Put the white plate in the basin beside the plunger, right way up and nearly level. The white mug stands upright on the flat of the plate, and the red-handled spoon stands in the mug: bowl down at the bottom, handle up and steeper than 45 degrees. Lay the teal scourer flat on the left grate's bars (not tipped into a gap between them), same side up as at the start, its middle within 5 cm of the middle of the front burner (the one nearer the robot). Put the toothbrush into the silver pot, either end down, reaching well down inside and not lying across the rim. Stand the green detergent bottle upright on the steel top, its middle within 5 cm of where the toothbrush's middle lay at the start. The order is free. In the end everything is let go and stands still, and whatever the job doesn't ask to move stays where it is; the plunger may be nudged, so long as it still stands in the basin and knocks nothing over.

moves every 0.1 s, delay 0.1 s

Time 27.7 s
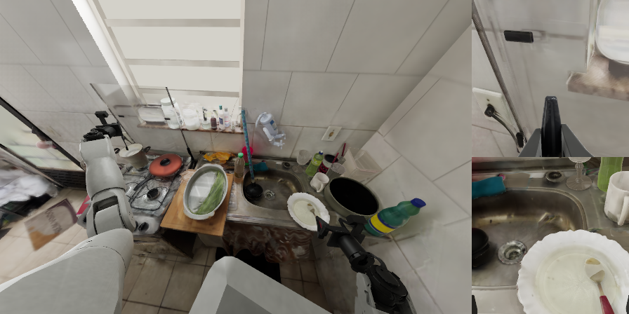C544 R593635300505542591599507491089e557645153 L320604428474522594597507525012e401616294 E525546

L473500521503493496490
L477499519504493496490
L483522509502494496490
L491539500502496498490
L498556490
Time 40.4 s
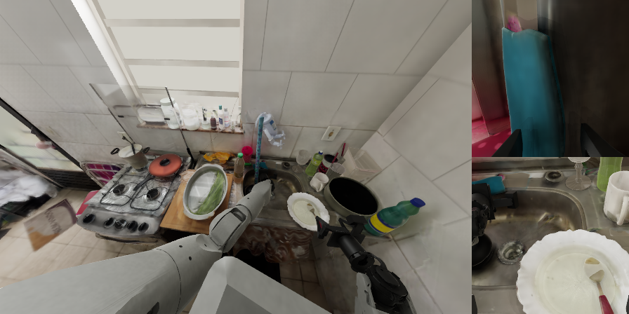C544 R593635300505542591599507491089e557646153 L548695416495533594498594467036e495630284 E525546

L500499500501500499477
L501501499499500500488
L501505498
L499504498
L499503498
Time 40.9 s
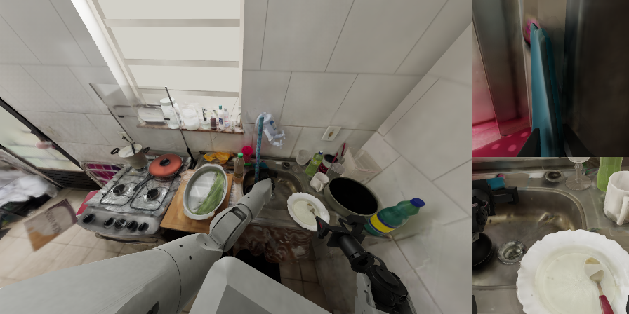C544 R593635300505542591599507491089e557646153 L548692418495531595499595469014e495630284 E525546

L499499498499500500486
L499496498499500500486
L501491495499500500490
L502485493500500500490
L506477491501500500490
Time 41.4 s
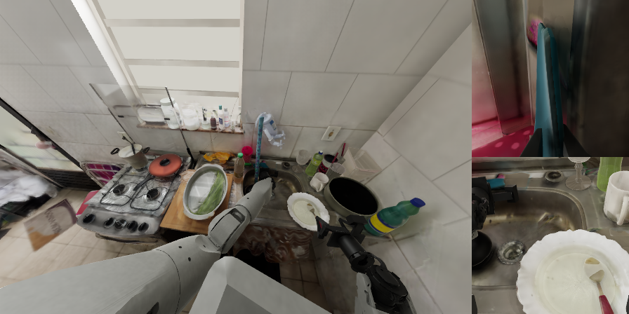C544 R593635300505542591599507491089e557646153 L549690416495534594500594466011e493632282 E525546

L508470492
L515464488503500501490
L522461485504500500490
L521466486504500500490
L517472490
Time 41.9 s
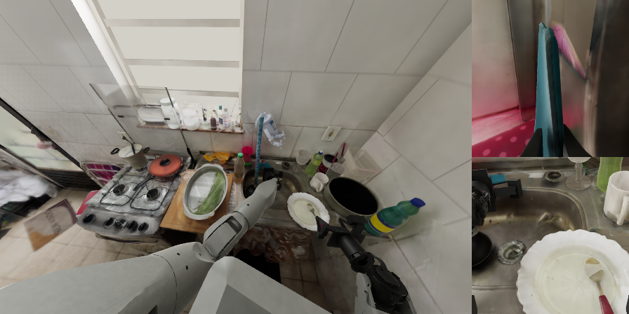C544 R593635300505542591599507491089e557646153 L554680408494534594499594466011e490636277 E525546

L511481496
L505488500
L501491502
L500491503
L501491503
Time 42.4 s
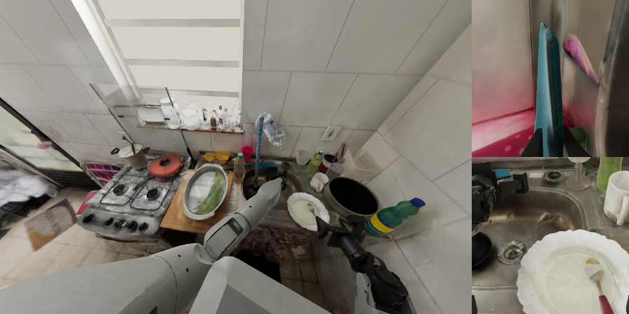C544 R593635300505542591599507491089e557646153 L557677406494534594499594466011e490637275 E525546

L501491503
L501493502
L500495501
L500496501
L500497501
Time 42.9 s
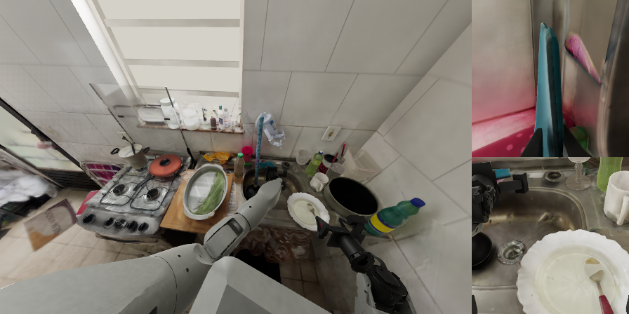C544 R593635300505542591599507491089e557646153 L557676406494533594498594467011e490637275 E525546

L500498501
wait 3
L503495491500503499490
L507491482499505498490
L514482463499510496490
L516481448498514494490
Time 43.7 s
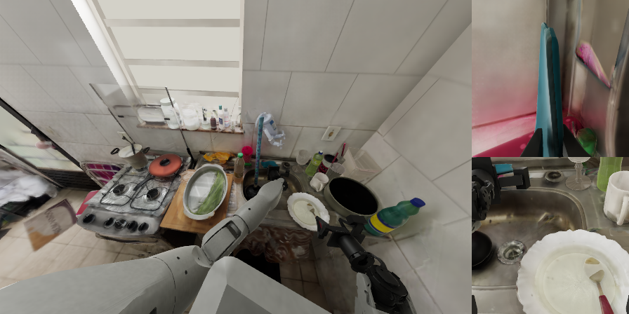C544 R593635300505542591599507491089e557646153 L562670400502533594500594467011e485640270 E525546

L508477437498515494490e459524455
L500476434497514494490e459521452
L484474433496510494490e454518450
L473473432496508494490e450515448
L458476435496505495490e447511445
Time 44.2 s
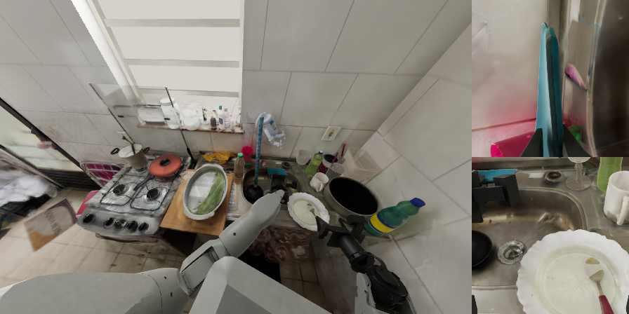C544 R593635300505542591599507491089e557646153 L561657372524536590503593463011e467649251 E525546

L451477435496504496490e447507441
L439479442496502496490e445502439
L428479448497500496490e442498438
L417483460497498498490e442493441
L411486468498496499490e443489444
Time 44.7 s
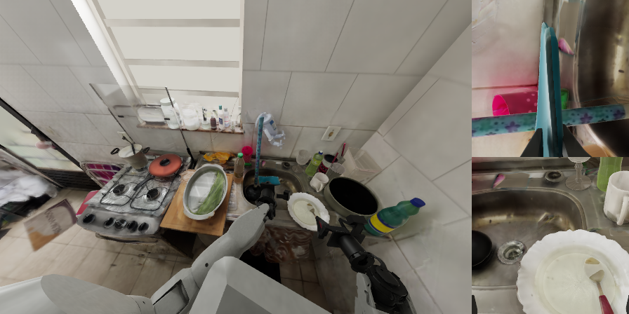C544 R593635300505542591599507491089e557646153 L539649352528538588507591459011e447651231 E525546

L404490479498494500490e444486449
L401493487499493500490e445483454
L402495492499493501490e449481459
L406496495500493501490e453480463
L413496496500493501490e457479467
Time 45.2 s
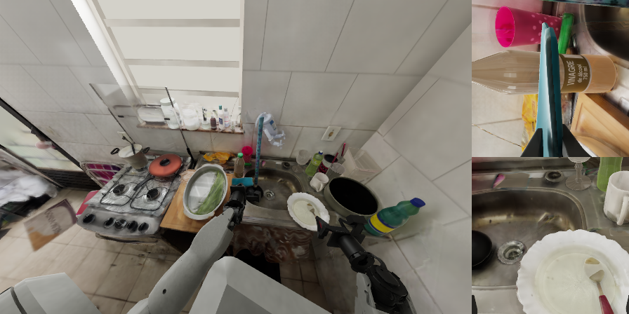C544 R593635300505542591599507491089e557646153 L503646349519539590512590459011e429646215 E525546

L420498495499494501490
L428499496499495501490
L431498497500495501490
L431498497499494500490
L430498497499494500490
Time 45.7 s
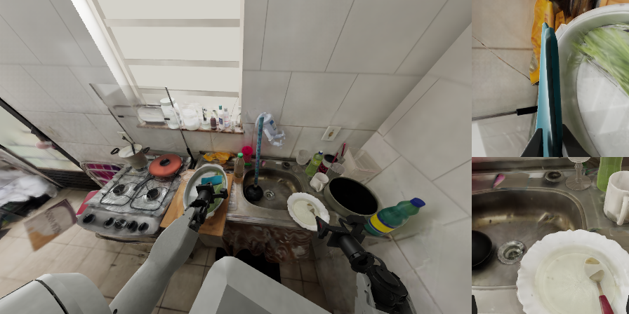C544 R593635300505542591599507491089e557646153 L463644349508538592516591461010e413637202 E525546

L430498498500494501490e479481481
L430498498500494501490e482482483
L431499498499495501490
L430499499499494500490
L430500499499494500490
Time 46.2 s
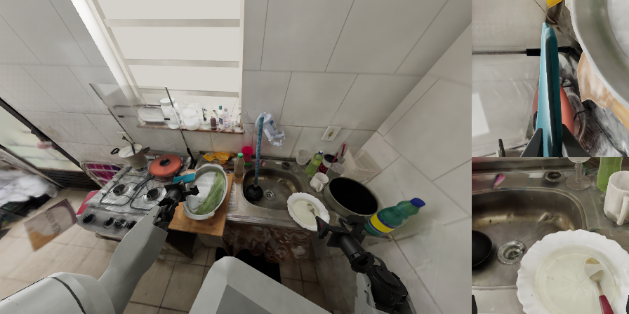C544 R593635300505542591599507491089e557646153 L424640350497538593520591464010e404630194 E525546

L430500500499494500490
L429502500499495501490e501498497
L429505501500496501490e503501500
L430510501500496501490
L431512502500497502490
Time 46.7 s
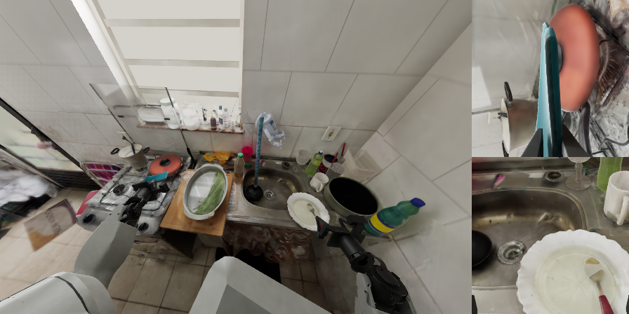C544 R593635300505542591599507491089e557646153 L390641351488537592521592466010e402627192 E525546

L432514504500499503490
L429514505500500503491e491501517
L429519505500501504491e491502520
L431522507501502504491
L436527508500503504491
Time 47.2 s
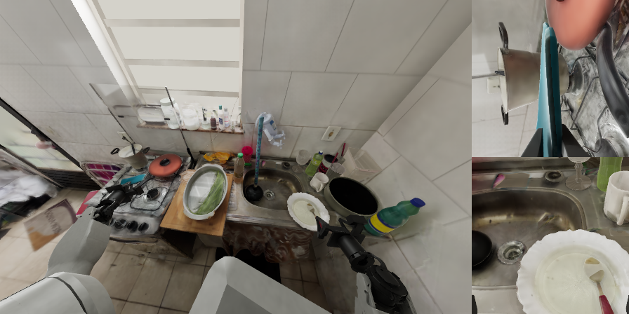C544 R593635300505542591599507491089e557646153 L356649352486535593517593467010e396626199 E525546

L433523509500503505491
L429520508500503506491e478494535
L431521509500504506491e478493540
L436521510501503505491
L438519509500503505491
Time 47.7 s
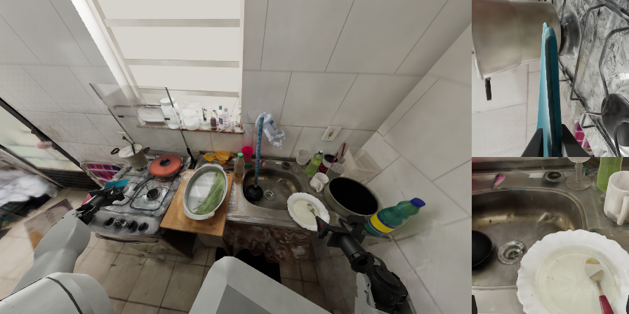C544 R593635300505542591599507491089e557646153 L319663356488533594505594467010e385623214 E525546

L453514508500502503491
L467508508500501502491
L486501507
L497501504
hold
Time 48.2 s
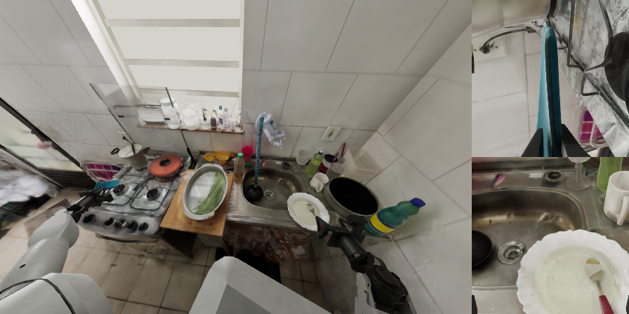C544 R593635300505542591599507491089e557646153 L305667358489532594501595467010e378619227 E525546

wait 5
L502505504500503500491
L504512507500505500491
L504522511499507501491
L503520516500509501491
L501516514500506500491
